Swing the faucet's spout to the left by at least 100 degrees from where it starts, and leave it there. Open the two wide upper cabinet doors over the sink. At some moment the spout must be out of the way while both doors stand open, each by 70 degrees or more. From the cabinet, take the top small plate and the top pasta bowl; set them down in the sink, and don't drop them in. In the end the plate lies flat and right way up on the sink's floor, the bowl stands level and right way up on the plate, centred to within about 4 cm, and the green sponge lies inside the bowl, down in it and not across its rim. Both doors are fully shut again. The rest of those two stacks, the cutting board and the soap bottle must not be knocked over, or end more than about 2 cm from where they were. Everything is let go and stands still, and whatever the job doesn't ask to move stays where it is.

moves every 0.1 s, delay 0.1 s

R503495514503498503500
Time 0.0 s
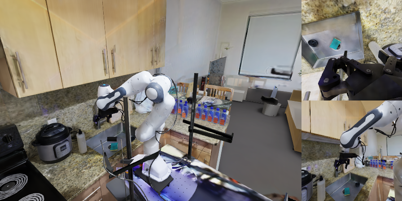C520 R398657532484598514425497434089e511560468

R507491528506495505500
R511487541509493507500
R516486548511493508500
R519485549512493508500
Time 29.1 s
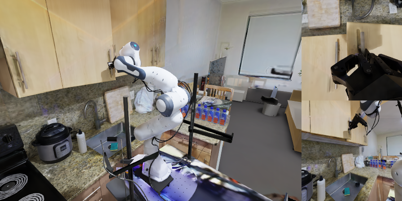C520 R419546562438548562429500430013e531575447

R524500447501493501490
R522500447501493501490
R520500445501493501490
R518500444501493501490
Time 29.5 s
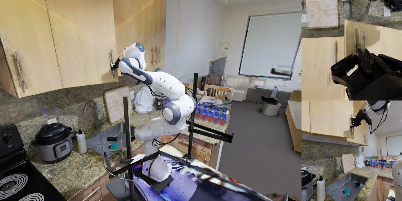C520 R425546549435546561431500427013e538584441

R516500445500493501490
R513500443500493502490
R511500442499493502490
R509500443499494502490
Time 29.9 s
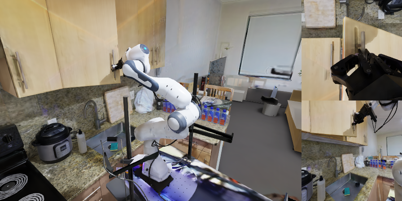C520 R430546536433544560434501425013e544594436

R506500441499494502490
R504500441499493502490
R502500445499493502490
R500500447499493502490
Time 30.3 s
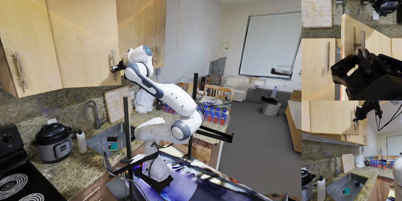C520 R432546522430541559436501423013e548602433

R499500447499493502490
R498500460499494501514
R498500472498495500511
R499500482498495500511
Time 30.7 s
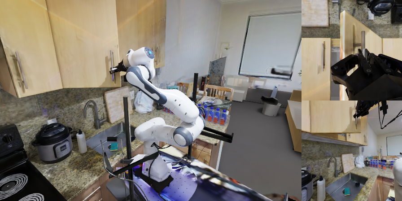C520 R433545511428538558438501422017e551609431

R499502489497496499500
R499503492496497499500
R499503493496497499500
R499502494497497499500
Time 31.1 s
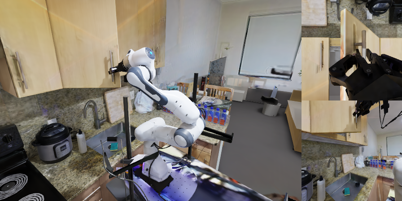C520 R432546508427539556439500420024e551610431

R500499496498498499500
R501498497
R501497499
R501497500
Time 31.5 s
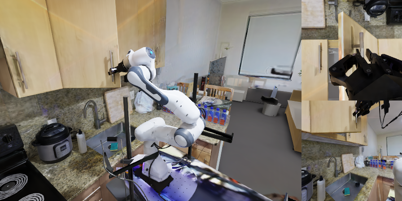C520 R432546507426540554440499420024e552610432

R512492495501498499500
R524488490501497500500
R535483484502495501500
R531487486502496501500
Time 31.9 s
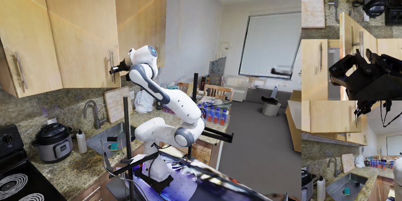C520 R436544505425540553442499419024e553610432

R535491494503492502491
R539495505504488503491
R537497510504487503494e533520532
R532498522503483505493e537516542
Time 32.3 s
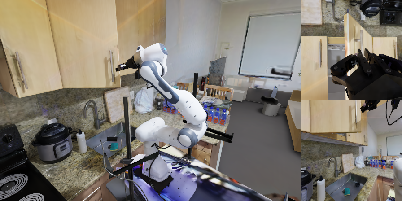C520 R446539503420537546450499414015e558614437

R524500531504481506493
R516503531504484505494
R504501537504487505492
R494497540504489506492
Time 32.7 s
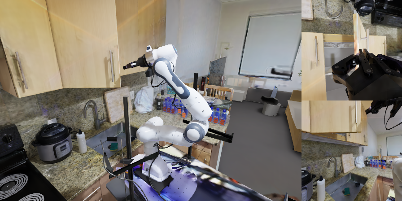C520 R455538511410533530468497405007e567616449

R489494546505491506494
R488495539504494504500
R477494535504493504500
R467492531503492504500e500473531
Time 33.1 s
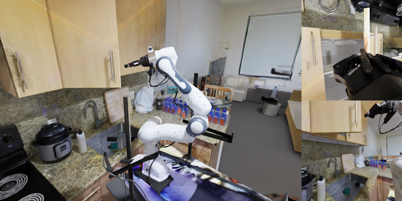C520 R454537523405527517481497402000e571613462

R462491530503492504500e497470532
R456493515502492503500
R452494501502493501500
R463494495502496501500
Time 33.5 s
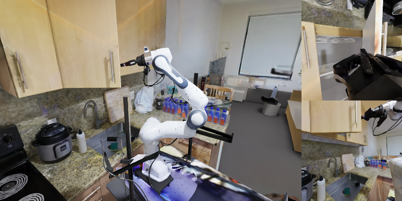C520 R445536528403524509490498401000e572608469

R477494487
R490494482
R498494478502501502500
R501496478501501503500
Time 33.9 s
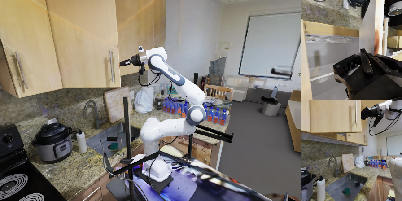C520 R438535524403525505495499400000e571605473

R502498478500501503500
R502501476499501503500
R501504471499501503500
R501505466499501503500
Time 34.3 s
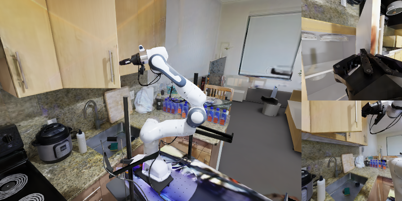C520 R438533516403523503497500400000e571607471

R499506458499500504500e504521480
R498506453499500505500
R497507464499501504500
R495507465499502504500
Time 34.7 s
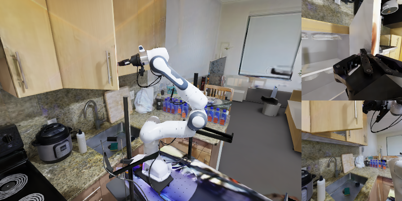C520 R438533503402521499501500400000e572610469

R493506467499501505500
R492505467499501505500
R493505475499501505500
R493504479499502504500
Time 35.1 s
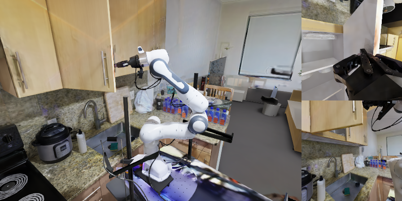C520 R437533494402519497503501400000e573613467

R494504482498501504500
R494504483498501504500
R494503485498501504500
R495503487499501504500
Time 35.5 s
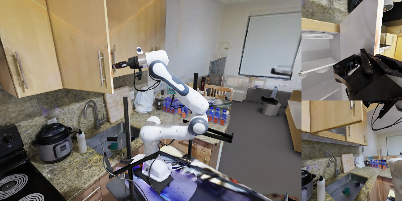C520 R436534488402517496504500400000e573614465

R495503489499501503500
R495504490498501503500
R495503490498501503500
R495503490498502503500
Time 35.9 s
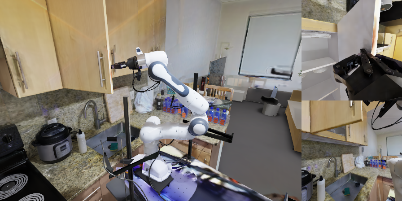C520 R435534485401517495505501400000e573614465

R496503493499502503500
R497503495499502503500
R498503498499502503500
R499503500498502503500
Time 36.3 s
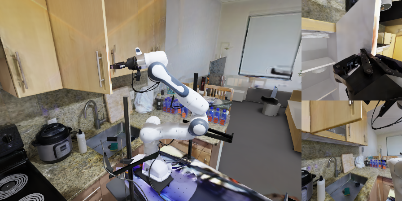C520 R434534483401516495505501400000e573614465

R499503500498502503500
R498504500498502503500
R499504499
R499503499
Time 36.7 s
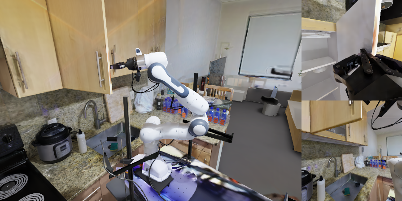C520 R434534483401515496504500400000e573615465

hold
hold
hold
hold
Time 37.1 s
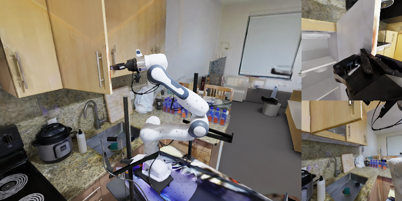C520 R434535483401513497503499400000e574617465

hold
R499499515501502500514
R498499531502505501512
R498500545502507502509
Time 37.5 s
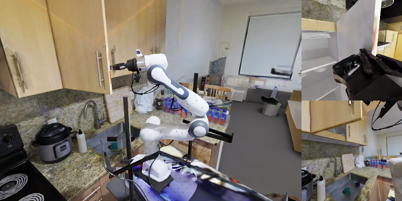C520 R434535484401513497503498400007e574617465

R497501543503507501500
R496502547504508500509
R495501550504510500511
R495501557504511499508
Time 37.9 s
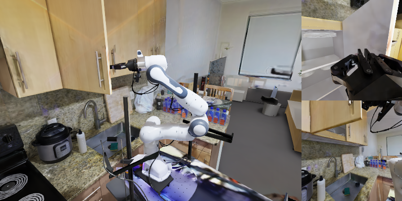C520 R434535494400510502498498400018e573616465

R495501548504510499500
R495501549504510498509
R495501551504510498509
R495502557504511498507
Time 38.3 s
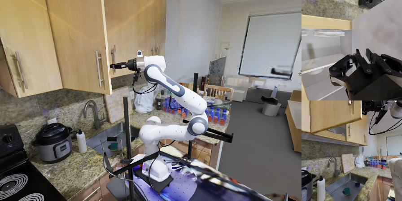C520 R433535506401509509490498400028e572613463

R496502549504510498500
R495502550503510497509
R495502552502511496509
R495502557502512496506
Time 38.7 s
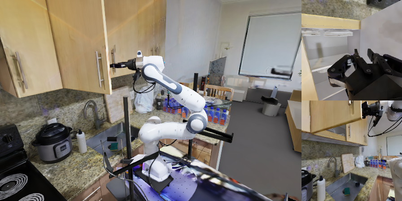C520 R432536519402508518482498402041e570609462

R496500549502510496500
R495499551501511495500
R495498553501512494500
R495498559500513494500
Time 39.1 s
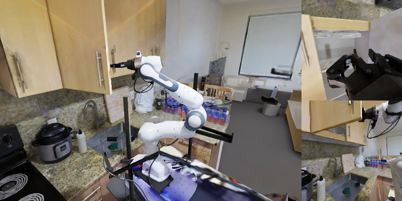C520 R430537529404510525475497403040e567604461

R495498551500511494500
R495498552499511494500
R495497554498512493500
R495497559498513493500
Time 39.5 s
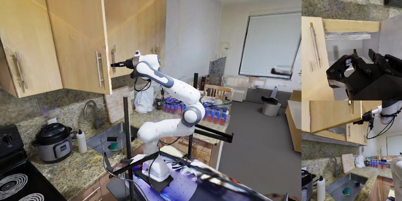C520 R429537541407514533466496406040e562597459

R496497551498511494500
R496496553498511494500
R497495555498511494500
R498494560498512493500
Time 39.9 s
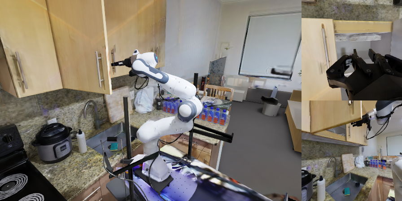C520 R427538553410518541458495410040e556589459

R498494551499510494500
R498493553499510494500
R499493555499509494500
R500492558500510494500
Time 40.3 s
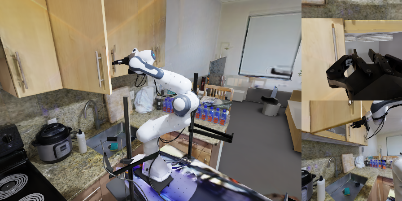C520 R426537566414522547451494413040e550581461

R501493551500508494500
R500493547501508494500
R501493542501507494500
R502493538501506494500
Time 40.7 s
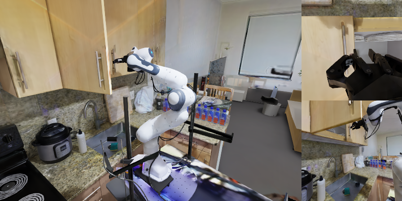C520 R425536577418524552446495416040e544575464

R503494535501505495500
R503495531501504495500
R503496527502504495500
R503496523502503495500
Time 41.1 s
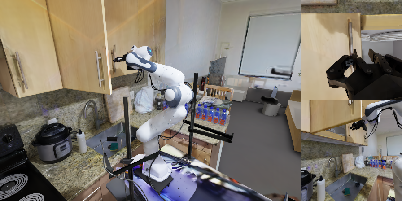C520 R425534585420526555442495418040e540572467

R503497521502503495500
R504497521502503495500
R504497521502503495500
R504498519502502495500
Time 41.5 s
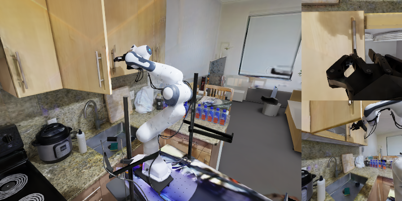C520 R425534587421526556441496419040e538570468

R503499516502502495500
R503499513502502495500
R503499510502501496500
R504500510502501496500
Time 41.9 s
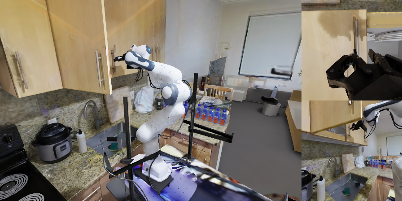C520 R425533589422527557440496420040e537569469

R504500509502501496500
R503500508501501496500
R502501505501500497500
R501501503
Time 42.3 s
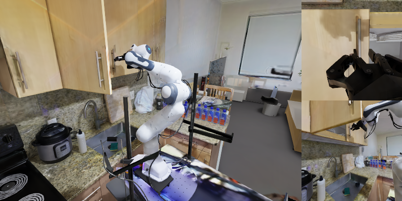C520 R426533591423527558440499420040e537569470

hold
hold
hold
hold
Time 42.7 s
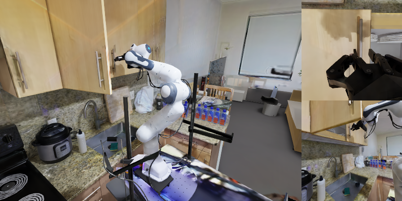C520 R426533592423528558440500420040e536568470

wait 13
R493504504499500500491
R487506509499500500491
R481508513499500500494
R476508517
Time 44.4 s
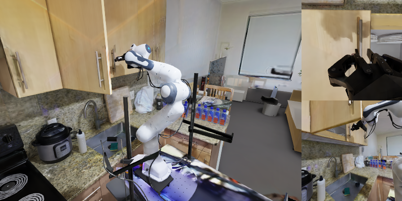C520 R425534592424529557440500420031e536568471

R474505520
R473502522
R479497518501501503469
R485494514502501503469
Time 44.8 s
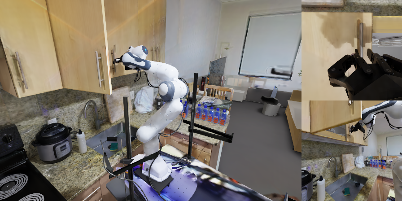C520 R419539597424531557440500420029e533566474

R490491509502500503471
R493490506501500503481
R494490505501500503488
R494490505501500503488
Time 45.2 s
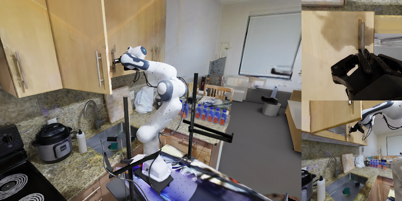C520 R418539598424531558439500420012e531565475

R494490505501500503488
R494490505501500503490
R494490505501500503490
R494490505501500503490
R494490505501500503490
R504490500501500503490
R514490495502500504490
R525490490502501504490
R536490485502501505490
R548489481503502505490
R556489479503502505490
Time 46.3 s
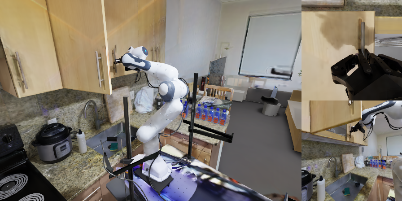C520 R422539595424530557440500420012e535568472

R550489483503502504490
R552489486503503504490
R553489488504503504490
R551489491504504504490
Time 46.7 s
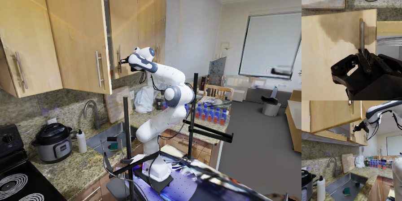C520 R434539590423529557440499420012e542573466

R555489493504504504490
R558489495504504504490
R557490497504504504490
R559490500504505504490
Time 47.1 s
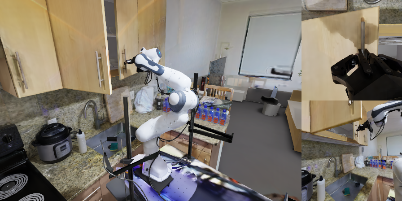C520 R446539587423526558440499420012e547579461

R560490502504505504490
R557490504504506503490
R558490508504506503490
R558490511504506503490
